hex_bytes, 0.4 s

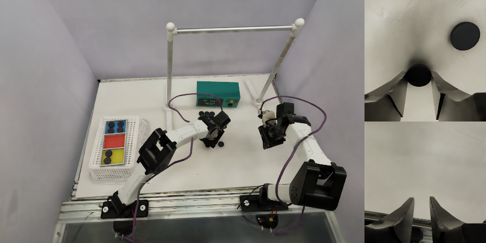R 384 825 362, -7 97 23, 95 0 30, 22. L 126 902 411, 20 94 27, 80 0 -59, 29. Camera 926, -1 86 52, 100 1 0

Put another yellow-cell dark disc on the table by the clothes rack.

800800800800800800C2D7EE7FB82B8007F47FBCAC
